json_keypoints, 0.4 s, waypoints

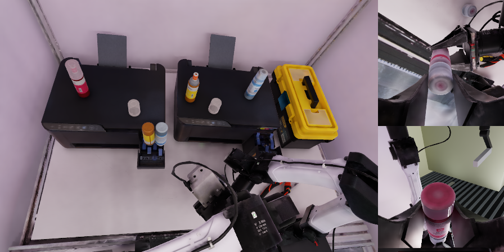R 83 3 147, -63 73 -27, -77 -62 12, 36. L 86 26 243, 41 -4 -91, 50 -83 26, 33. Camera 36 211 821, 46 -22 -86, -20 -97 15
{"right": {"points": [158.5, -84.3, 179.5, 104.8, 20.6, 143.5, 61.4, -14.3, 150.3]}, "left": {"points": [36.3, 31.1, 352.8, 98.8, 4.3, 250.4, 72.3, 48.1, 236.5]}}

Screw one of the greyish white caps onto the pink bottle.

{"right": {"points": [158.8, -84.1, 180.4, 90.9, 9.5, 147.0, 75.4, -3.0, 149.3]}, "left": {"points": [36.4, 30.9, 337.6, 92.5, 9.6, 233.2, 84.5, 27.0, 227.3]}}
